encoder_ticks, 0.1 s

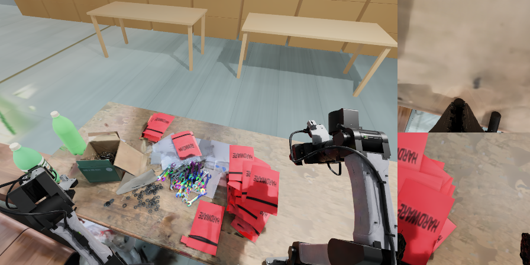R joints -13 76 99 -84 -7 -12, 274 -347 323, 50 2 -87, 1 -100 -1, 94. L joints 47 125 91 -56 0 48, 274 612 13, -1 0 -100, -1 -100 0, 7. Camera -123 46 867, 70 -3 -71, -5 -100 0
1903,2913,3175,1092,1966,1915,94,2588,3472,3087,1411,2046,2591,7

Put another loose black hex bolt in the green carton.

1903,2913,3175,1092,1966,1915,94,2589,3404,3068,1404,2044,2587,0
